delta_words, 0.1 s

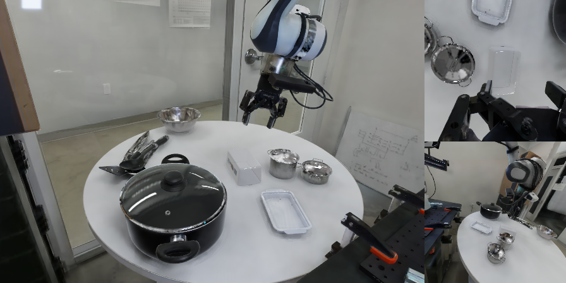R 146 318 753, -23 97 -10, -92 -24 -31, 81. Camera 504, 1 44 90, 100 -2 0

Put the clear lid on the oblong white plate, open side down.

R left 30 down 37 away 31 cw 3 tipleft 5 open 1
